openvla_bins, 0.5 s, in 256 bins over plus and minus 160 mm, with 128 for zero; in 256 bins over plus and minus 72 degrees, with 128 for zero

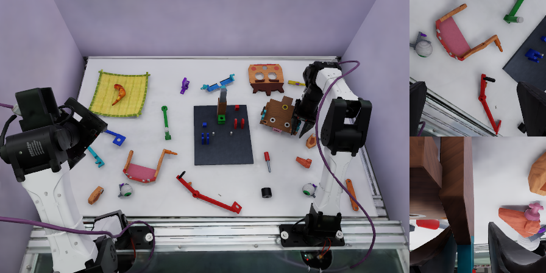R 338 -16 1042, -13 69 72, 92 35 -17, 26. L -285 7 706, -14 -13 98, 64 -77 -1, 82. Camera 954, 1 -49 -87

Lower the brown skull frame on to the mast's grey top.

128 128 128 128 128 128 82 128 128 128 128 128 128 255
